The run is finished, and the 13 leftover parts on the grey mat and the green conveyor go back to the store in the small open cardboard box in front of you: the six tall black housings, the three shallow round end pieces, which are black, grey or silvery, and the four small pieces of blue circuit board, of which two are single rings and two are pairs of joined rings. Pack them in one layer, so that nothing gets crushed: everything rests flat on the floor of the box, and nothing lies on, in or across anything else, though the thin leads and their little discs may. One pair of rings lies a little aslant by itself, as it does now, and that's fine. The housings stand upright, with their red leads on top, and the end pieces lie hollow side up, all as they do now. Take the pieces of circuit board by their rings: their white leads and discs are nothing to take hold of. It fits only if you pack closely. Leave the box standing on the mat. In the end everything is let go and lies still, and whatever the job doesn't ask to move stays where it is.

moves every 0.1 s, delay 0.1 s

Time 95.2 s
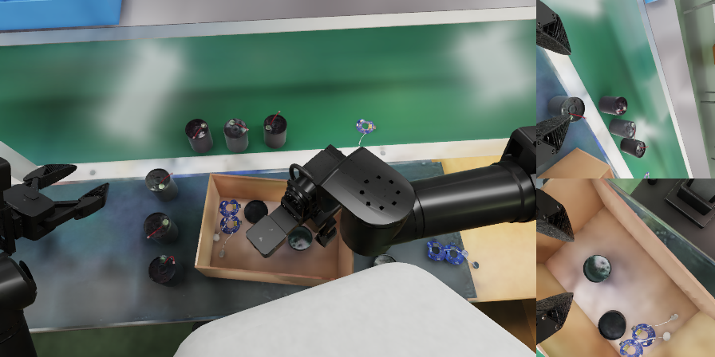C568 R519682297501600500433501574064e597603284 L416663319535561571589502454075e422651204

R500483502 L512502509
R500483502501499501500 L512502509500502500500
R500483502501498501500 L513502509500503500500
R500484501500497500500 L512502509499503500500
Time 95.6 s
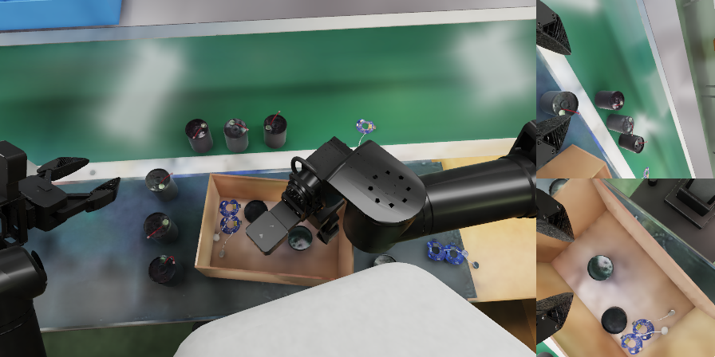C568 R520676298500600500432500573064e598600285 L421664323538561569587501451075e421651207

R501484501500496500500 L512502509499503501500
R503484501501495500500 L512502509499503501500
R508488500501495500500e511483498 L512503509
R511491498500495500500e514484496 L512503509500502500500
